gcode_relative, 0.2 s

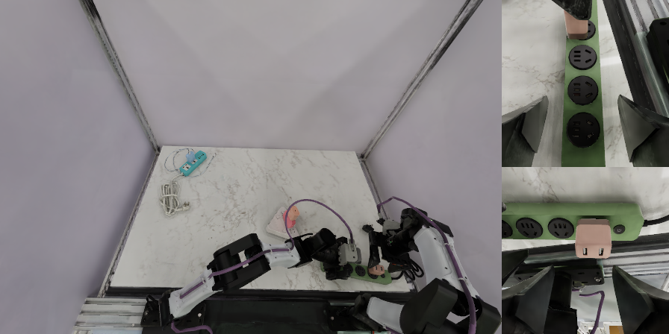R 148 -394 107, 0 4 -100, -18 -98 -4, 64. L 158 -292 53, -17 -92 -36, -98 17 1, 77. Camera -41 72 876, 62 -1 -79, 2 -100 3

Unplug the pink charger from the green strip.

T1 G91 G1 X0.4 Y0.0 Z-0.1 A0.0 B0.0 C0.0 S64.5
T2 G91 G1 X0.0 Y0.0 Z0.0 A0.0 B0.0 C0.0 S77.8
